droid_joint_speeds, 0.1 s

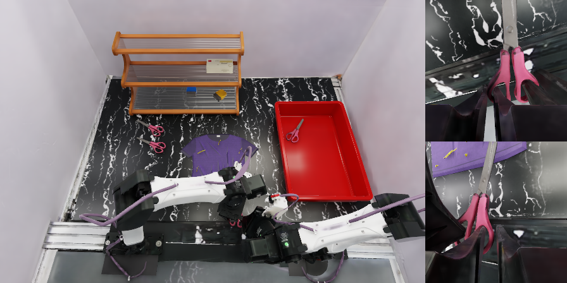R joints 101 67 32 -39 53 108, 76 -69 76, 76 29 -58, -4 -87 -49, 14. L joints -72 103 77 -59 -4 -54, 83 -15 76, 10 -8 -99, -31 -95 5, 8. Camera -142 32 947, 51 2 -86, 2 -100 -1

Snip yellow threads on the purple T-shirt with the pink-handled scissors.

[-0.01, -0.04, -0.02, 0.00, -0.01, -0.01, 1.00, 0.00, 0.00, 0.00, -0.01, 0.02, 0.00, 1.00]
